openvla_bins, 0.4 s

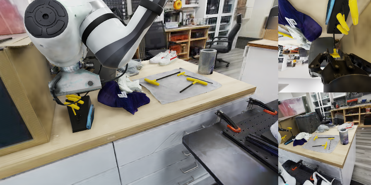R -243 -68 565, -25 16 95, -94 19 -28, 45. Camera 374, -6 -88 -47

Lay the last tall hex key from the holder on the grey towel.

118 134 161 128 128 128 131
